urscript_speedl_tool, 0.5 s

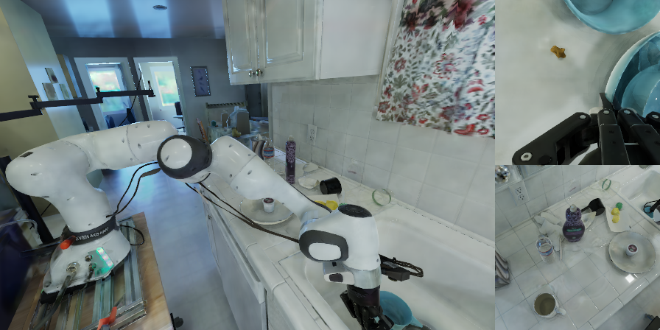R 269 627 316, 11 97 -22, 48 -25 -84, 3. Camera 486, -3 38 92, 100 7 0

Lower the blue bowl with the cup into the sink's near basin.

speedl(in_tool([0.000, 0.001, 0.000, 0.00, 0.00, 0.01]), a=5)
rq_move(255)
